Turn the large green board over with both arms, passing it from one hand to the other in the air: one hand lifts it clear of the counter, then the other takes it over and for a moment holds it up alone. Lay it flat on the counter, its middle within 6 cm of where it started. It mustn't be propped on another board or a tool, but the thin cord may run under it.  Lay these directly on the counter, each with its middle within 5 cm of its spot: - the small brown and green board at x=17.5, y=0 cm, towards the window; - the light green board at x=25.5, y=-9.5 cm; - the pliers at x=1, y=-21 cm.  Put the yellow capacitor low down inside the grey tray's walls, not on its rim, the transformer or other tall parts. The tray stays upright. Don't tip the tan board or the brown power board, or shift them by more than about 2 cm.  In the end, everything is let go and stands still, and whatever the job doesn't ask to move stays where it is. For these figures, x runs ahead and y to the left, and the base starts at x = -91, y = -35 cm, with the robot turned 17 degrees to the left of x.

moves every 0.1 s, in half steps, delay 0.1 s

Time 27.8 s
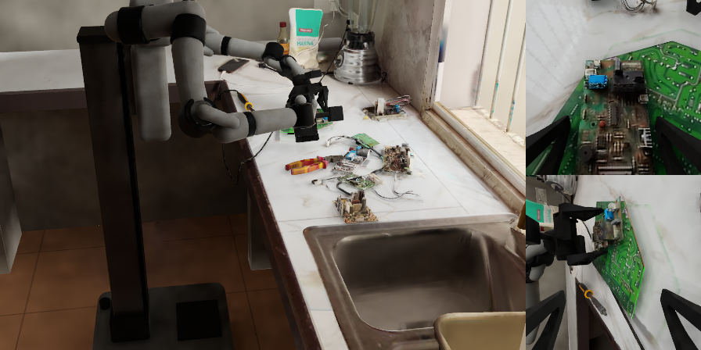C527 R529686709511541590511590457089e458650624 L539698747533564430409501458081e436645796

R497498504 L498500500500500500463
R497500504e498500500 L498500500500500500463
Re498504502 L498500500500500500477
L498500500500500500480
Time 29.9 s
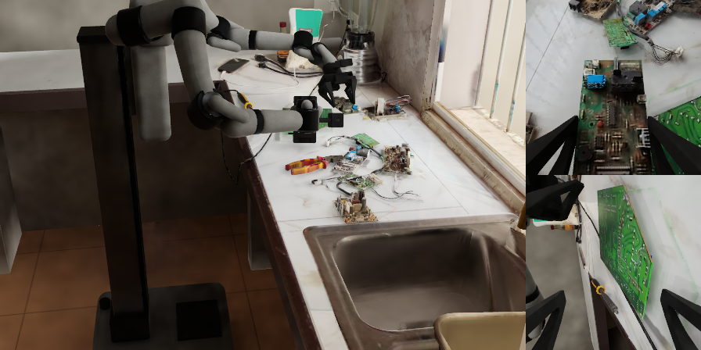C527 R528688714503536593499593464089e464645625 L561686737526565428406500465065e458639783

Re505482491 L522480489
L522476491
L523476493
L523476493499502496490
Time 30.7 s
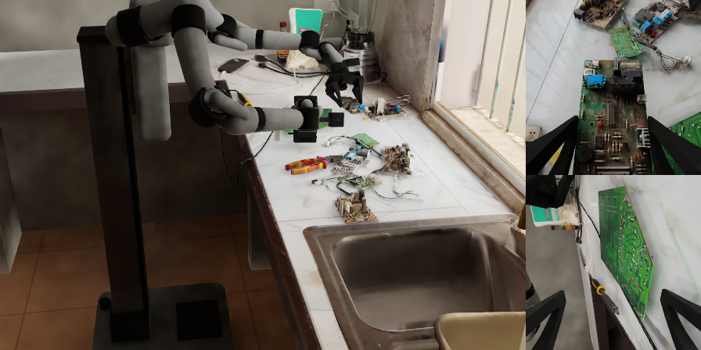C527 R528687714503535593499593465089e465643624 L566685735525565428405500467065e464637778

L506484499
L506484499
L506486501
L506486499
L504490499
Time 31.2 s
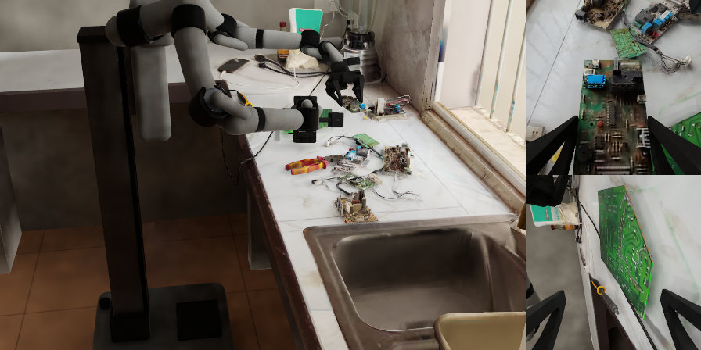C527 R528687714503535593499593465089e465643624 L566684735525564428406501467065e464636778

L500494498
L500496500
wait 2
R501502504
R503506509
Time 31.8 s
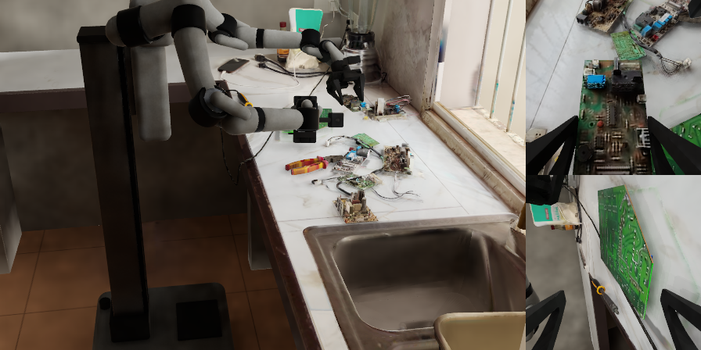C527 R528688714503536593499593464089e465643625 L567683735525564428405501468065e464636778

R504508513
R502508514
R502508512502498500500
R502506510
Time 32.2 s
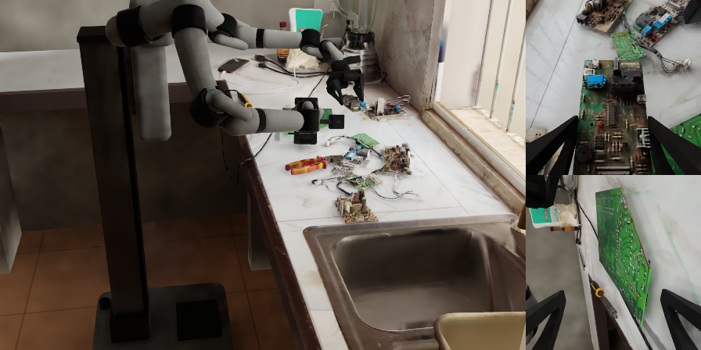C527 R529689715504535594498594465089e466644626 L567683735525564427405501468065e464636778

R501504506
R497504504
R498506502
R498508502
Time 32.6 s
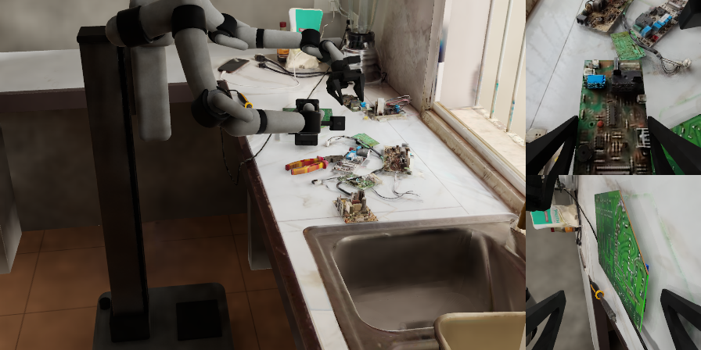C527 R529691716503534594498594466089e466645628 L567683735525564427405501468065e464636778

R498508502
R495508503
R495510503
R500500500
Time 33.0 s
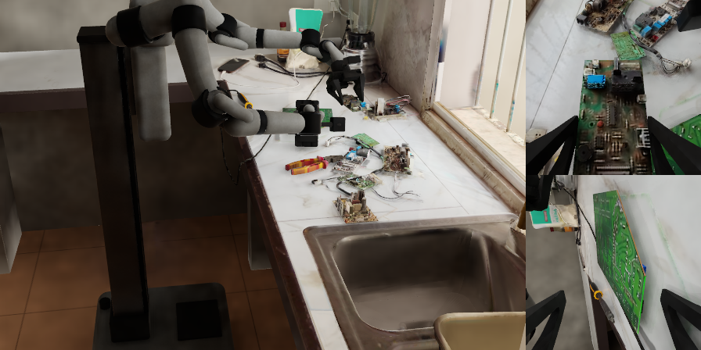C527 R529691716503534594499594466089e467645628 L567683735525564427405501468065e464636778

R500500500
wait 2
R500500516
R499500532
R497500544
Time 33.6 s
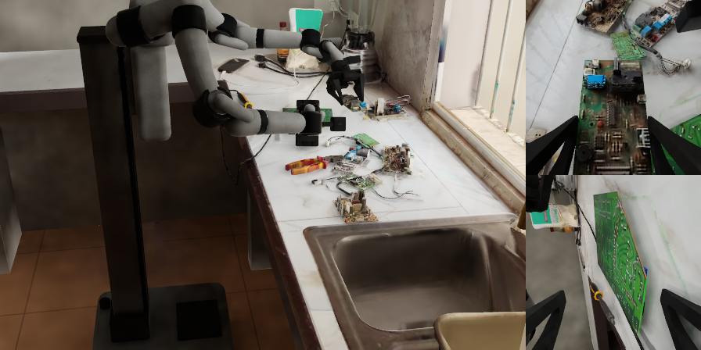C527 R530691718503534594499594466089e467646629 L567683735525564427405501468065e464636778

R498500542
R500500526
R500494512502500498483
R499488506502500498483
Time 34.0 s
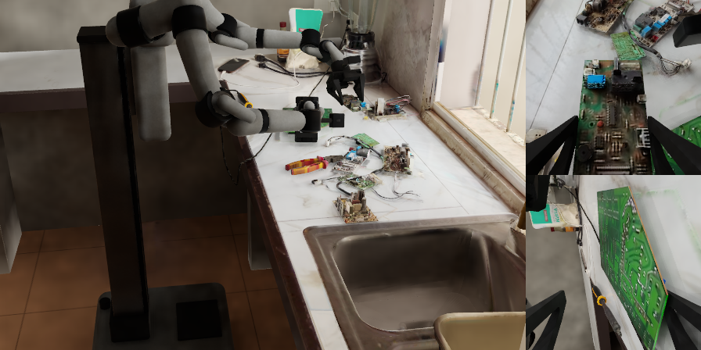C527 R530691724503534594498594466084e468647633 L567683735525564427405501468065e464636778

R499484504502500498473
R499480504504500499482
R499478506504500499474e505484491
R499478506502500500483e507482491
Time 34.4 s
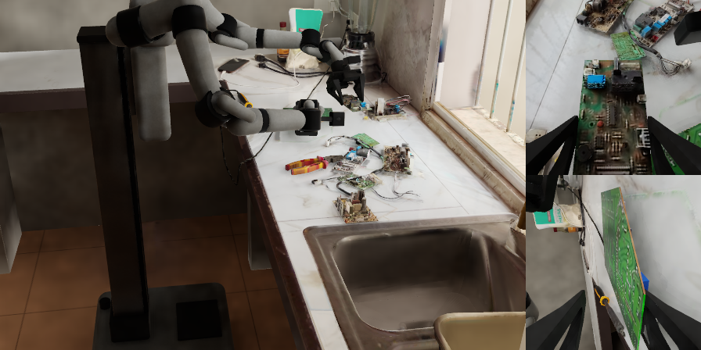C527 R530690724503533595498595468042e468647632 L567683735525564427405501468065e464636778

R499476506502500498473
R503474505505500497482
R501482504502498498477
R502490502500500498486
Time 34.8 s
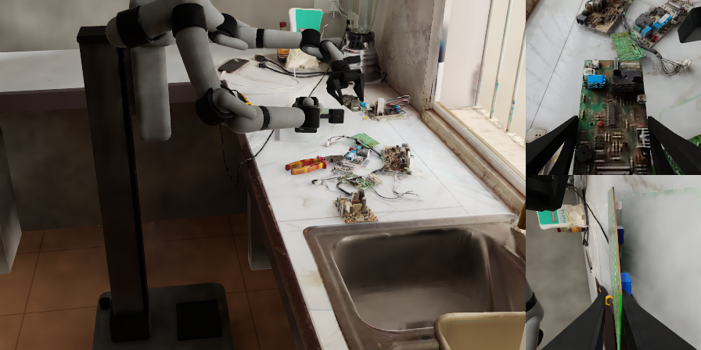C527 R529687725503531595498595469008e469645631 L567683735525564427405501468065e464636778

R502490502
R500494502
R500494502
R500494502
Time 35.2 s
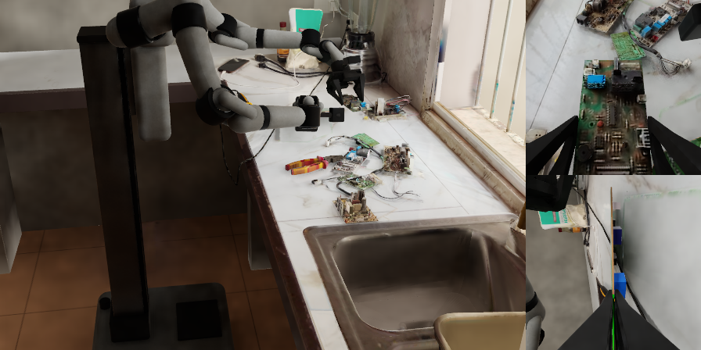C527 R529686725503531595498595469002e469645631 L567683735525564427405501468065e464636778

R500494502
R500496500
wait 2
R496494471502490500499
R493488442504482501499
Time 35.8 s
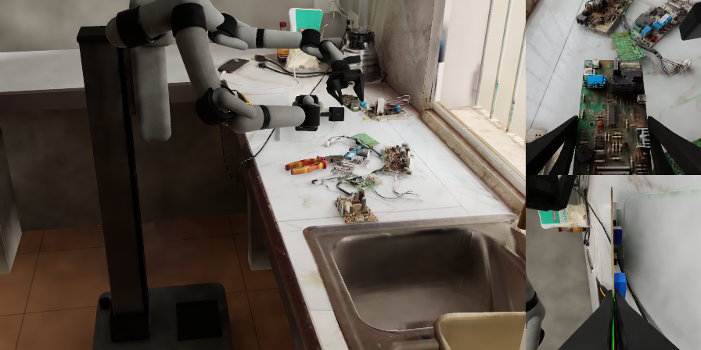C527 R529686725502530595499595470002e469644630 L567683735525564427405501468065e464636778

R496490422502480500499
R501496452502488500499
R496494457502486502499
R488488446506480503499
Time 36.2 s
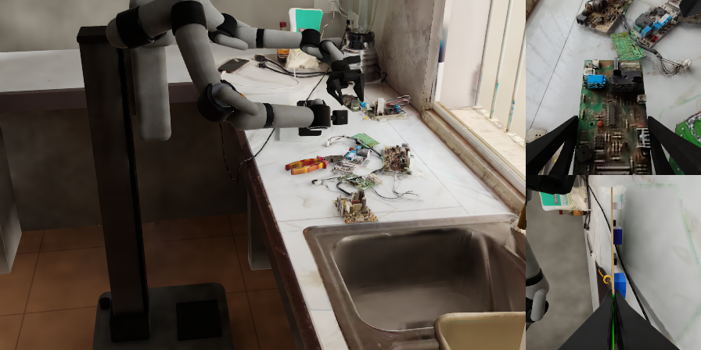C527 R527684713490529595502596471002e470641628 L567683735525564427405501468065e464636778

R495486428504480501499
R500490458502488500499
R494486461505486497499e514458488
R490478448509480493499e517436478
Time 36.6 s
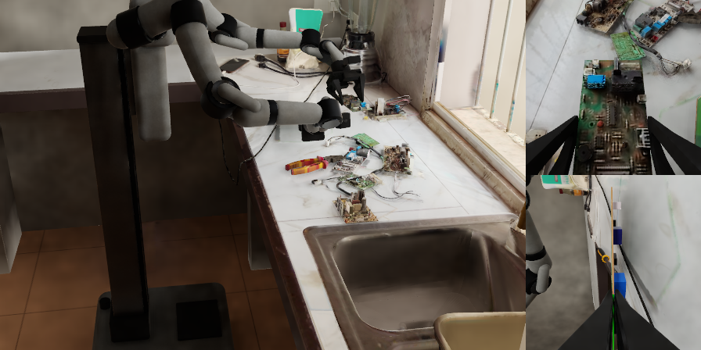C527 R526682702478526594506597475002e472638628 L567683735525564427405501468065e464636778

R502484446501488494499
R512478472502496486499 L492530499
R503474496507494479499 L484558496
R494476497508492477499e489476476 L480574497
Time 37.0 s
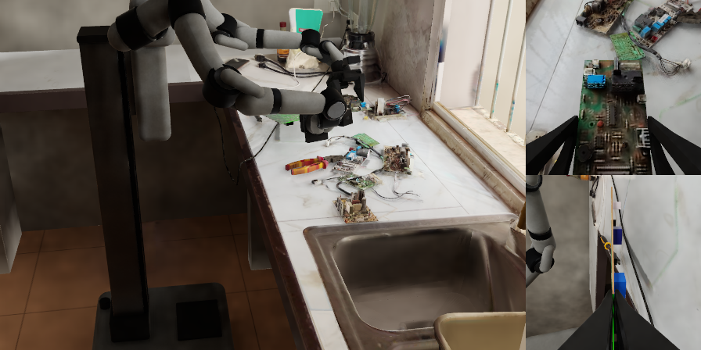C527 R526679695473525593516596479002e473630624 L566685734525563427405502468065e464637777

R495474491508492475499e486474472 L484576498
R498466488511492469499 L495566495
R502458490511490465499 L505540495
R498466490511490467499 L505522495
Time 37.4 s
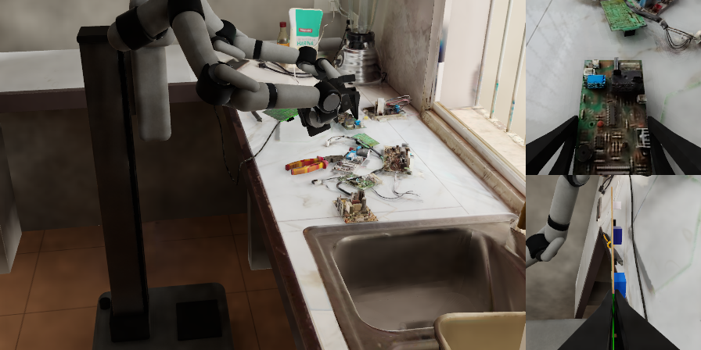C527 R526671694472524593541591489002e469626618 L563700735524564427405499468065e464641774

R495472491511490467499 L505510497500502498514
R495474491511490467499 L503504496
R497478491511490467499 L501502496502500500517
R497480491511490465499 L498504498502500500508
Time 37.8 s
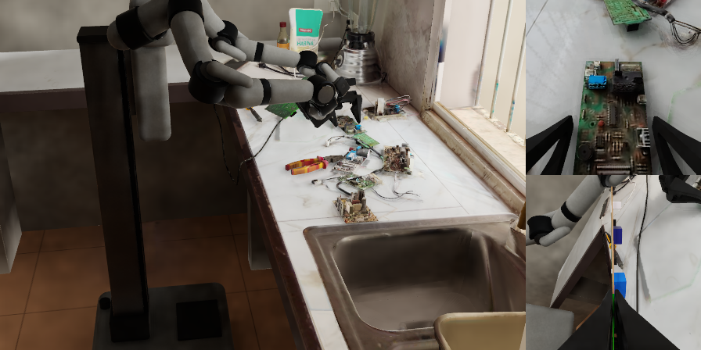C527 R525666693471523593560580499002e466624614 L564701735525563427405500468078e465641773

R495486493508492471499 L495476505
R495490495505494479499 L494448515
R496492497507494481499 L494432523
R498494498504494486499 L492462523
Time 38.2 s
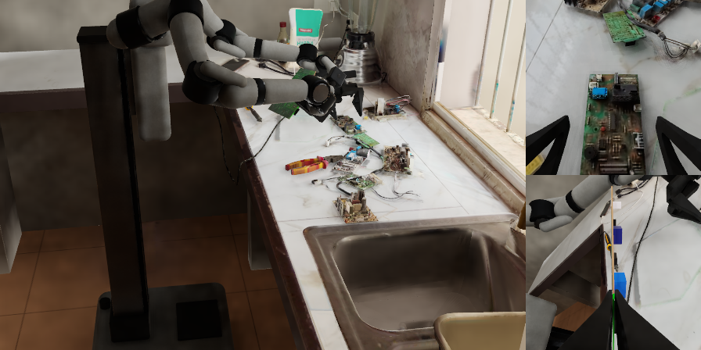C527 R525663692472523593575566507002e463623611 L564693735526563426405501468083e463640776

R496496497504494484499 L481474530
R498494498507494479499 L471470542
R498494498507494479499 L471466556
R496498497507492479499 L455474544496500501500
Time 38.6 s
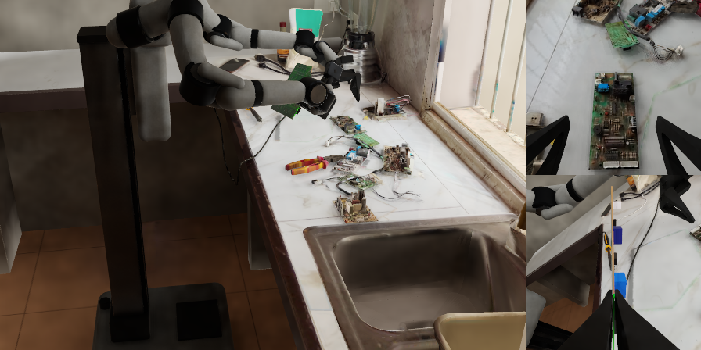C527 R525662692471522593583555512002e462624610 L562684741525563427405502469083e458638784

R496498499508492477499 L437478529488500498500
R496498499508492477499 L427488525486498500500
R496498499507492479499 L427496527488496500500
R498498500505494479499 L428490521486498498500
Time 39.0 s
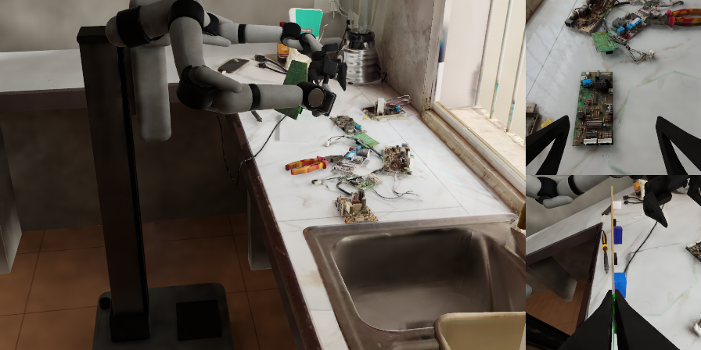C527 R525661692470522593590539519002e460626609 L550677746526556421405501470083e447638794

R498498500505494479499 L428488519486498496500
R496498499504496486499 L453500515492498499500
R498500500504494486499 L452500513492498501500
R498498500507494481499 L442484511486498496500
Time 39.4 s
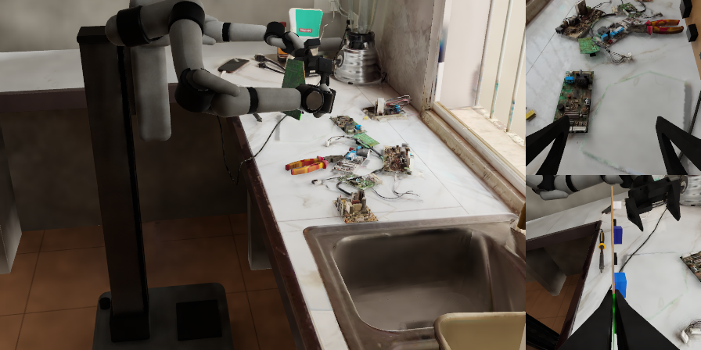C527 R525661692470523593594526524002e459628609 L538674749527548416405500470083e434639801

R500498500507494479499 L431484518486498496500
R500502500504496486499 L450502513494498501500
R498500500506494485499 L447506500492500501500
R500498498507494479499 L439492491484498496500e439498513
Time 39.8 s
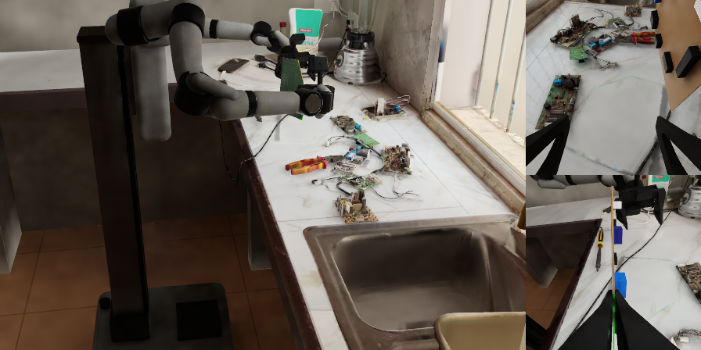C527 R525660692469523592595513528002e458630610 L527670751528540413405500469083e423637805

R502500498507494479499 L430496491484498498500e433494512
R500504498503498490499 L429518475482498499486
Re504492501 L435522462482498499486
Re504486499 L444518459482500499493
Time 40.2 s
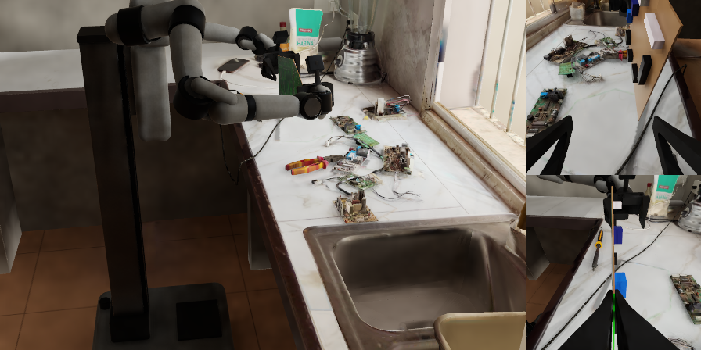C527 R524659692468522592595501532002e458632610 L515668747530528409405501469073e412637807

R504498499 L467510477490500498500
R509496497 L491510476498498500486
R507498497 L505506470500498500486
R505498497 L503504470500500500493
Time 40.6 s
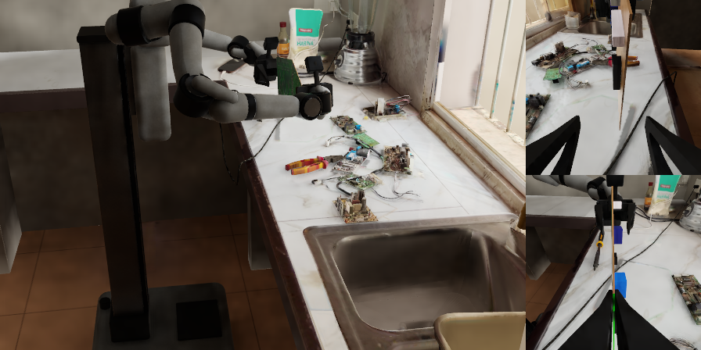C527 R524660692468522592595501532002e458631610 L509670741530522407405500469058e408639806

L506506477500498500486
L507506479500498500486
L505504479500498500492
L507504483e510500500
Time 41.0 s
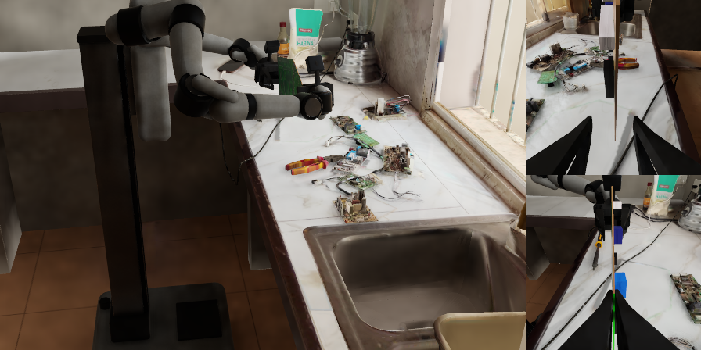C527 R525659692469522592595501532002e458630610 L510671736530522407405500469039e410642805

Re506486499 L506504485e510498500
Re506484499 L506504487500500500485
L506504487500498500485
L504506488500498502492
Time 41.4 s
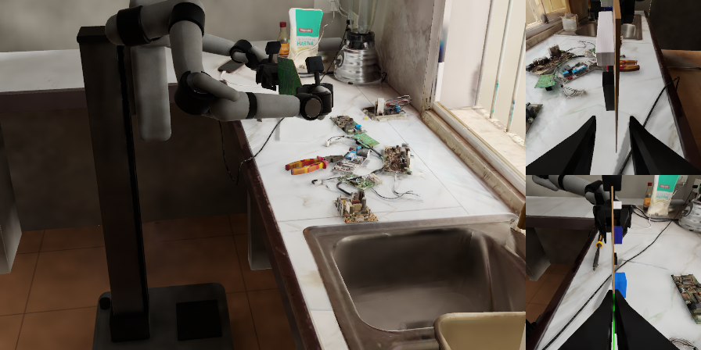C527 R524660692468522592595502532002e459629610 L511671733530522407405501469027e411642804

L503506492502498502477
L503504496502500500476
L500504498500498500490
L498504498
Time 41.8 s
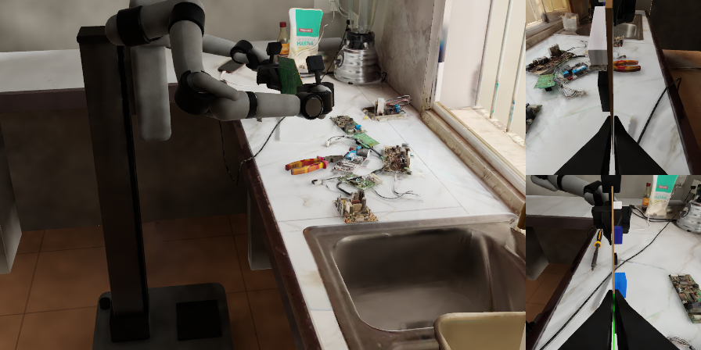C527 R525659692469522592595501532002e459629610 L512671733530522407405500469002e411643804

L498504498
L500506500
L500504500
hold
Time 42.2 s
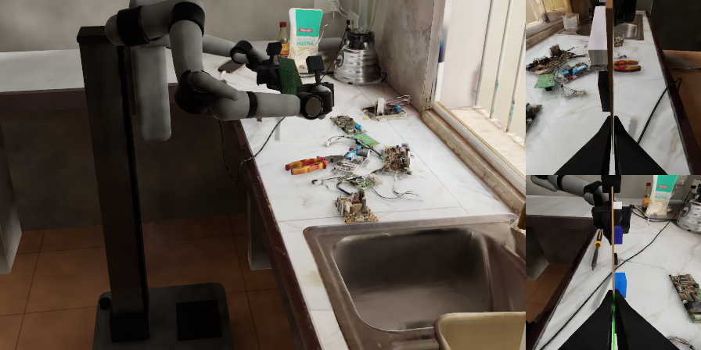C527 R525659692469522592595501532002e459629610 L512672732531522407405500469002e411643804

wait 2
R500498500500500500516
R500498500500500500516
R500500500500498498530
R500502498500498498520 L500494498
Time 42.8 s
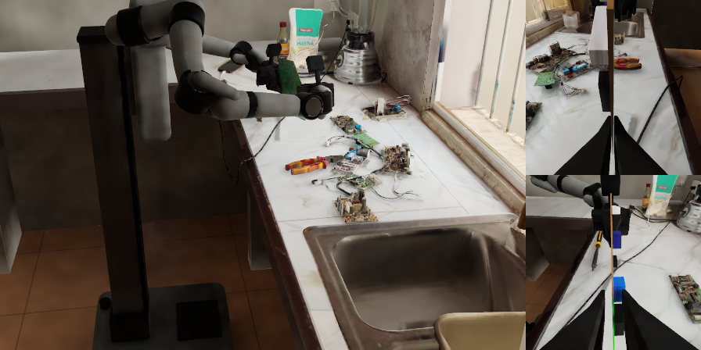C527 R525659692469522592595501532020e459629610 L511673732531523408405500468002e411643804

R508496477498500500517 L500496500
R515492456498500500509
R521490444500500500512 L507500509506504487498e506496501
R518492448500500500509 L513506520514506472498e507502497
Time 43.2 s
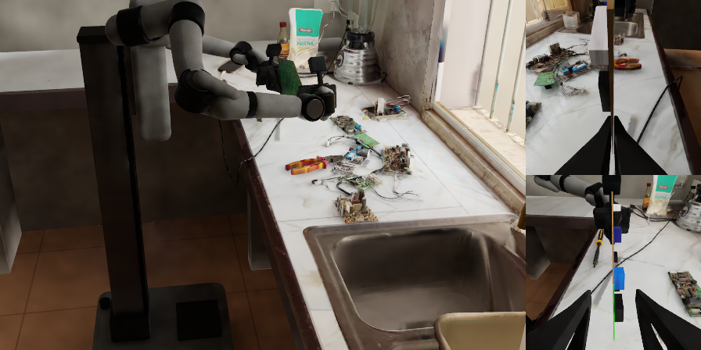C527 R527658687468522592595501532043e459627609 L512673733531522408405502468002e411643803

R510504461494514501507e489464480 L516508525518506464498
R509512465485528504500e475442468 L515504521516508464498
R503524470481534505505 L516504525516508464498
R500528476483534505500 L518502525518506464498
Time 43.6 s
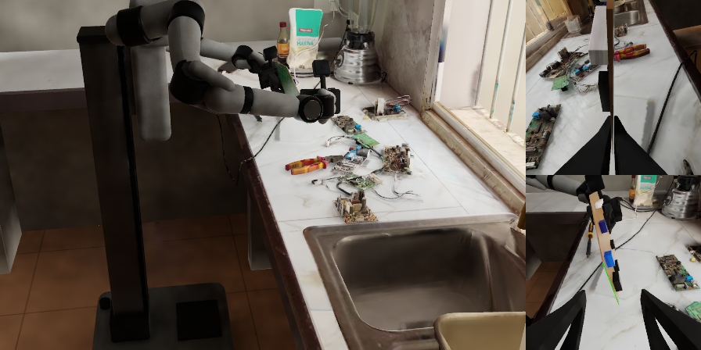C527 R530659679481527594598503519052e456620605 L514676737533525409407526474002e412646802

R496536475483534507505 L518502527518506464498
R496538475482534509500 L518502525518506464498
R498534475482534509505 L520502525518506464498
R498532475483534507500 L520502525518506464498
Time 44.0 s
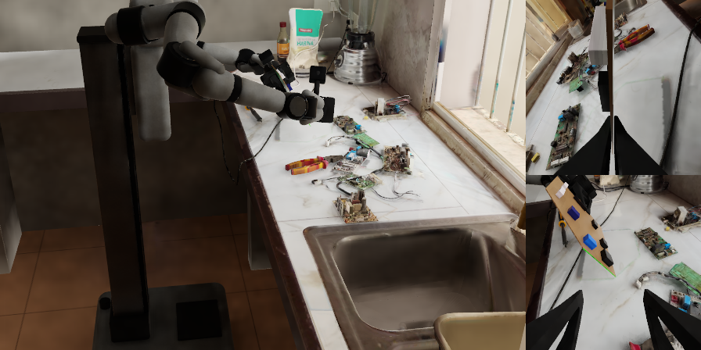C527 R531665674504538592599508492057e451609601 L517678742536528411416551482002e414650799

R497532477483534507500 L520502527518506464498
R495532477483534507500 L522502528516504464498
R497530477483534507505 L524500528516504464498
R499530478483534507505 L524500526516504464498
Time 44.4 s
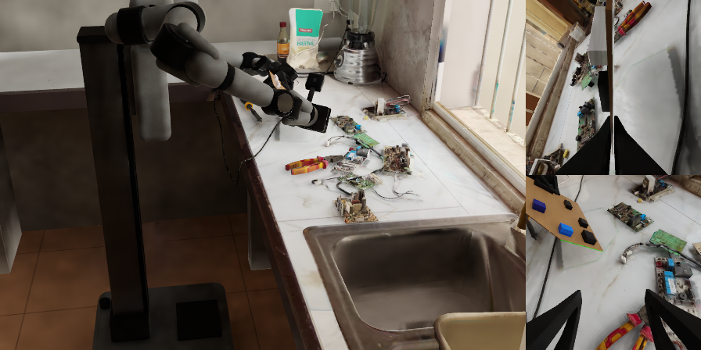C527 R531672669525549583594510466060e449599600 L520681747538530412430571494002e417654795

R499528478483534505506 L524498526516504462498
R499526480483532505500 L524498526514504462498
R499526480483532505505 L523500524514504464498
R501524482483534505500 L521500521514504464498
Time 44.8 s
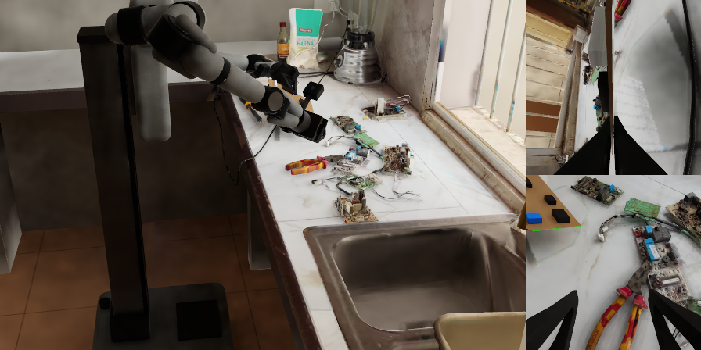C527 R532678664542561567581508442066e448595601 L523683753542530414451587506002e423658790

R498526486485534508500 L521500521514504464498
R499524492485532506500 L519502519513504466498
R500522502485532506500 L520504515513504468498
R499522508487534506500 L521504511511504467498e543512456
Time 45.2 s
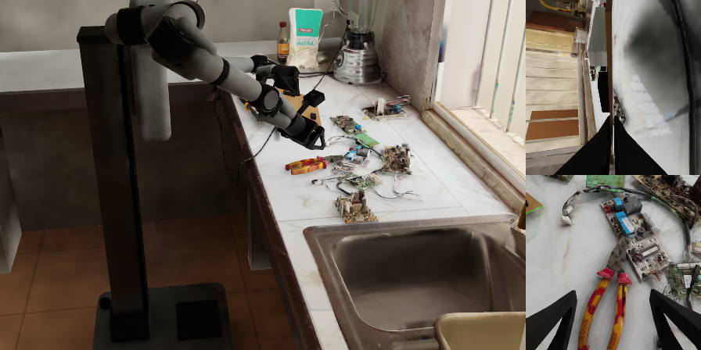C527 R532684659554571546563502423068e448597601 L525686758546530416473594519002e431662782

R498510512495518503500 L521502507509504467498e520500487
R496502512 L516502517514506464498
R497498504 L512506512517502484514
L503508509519500507513
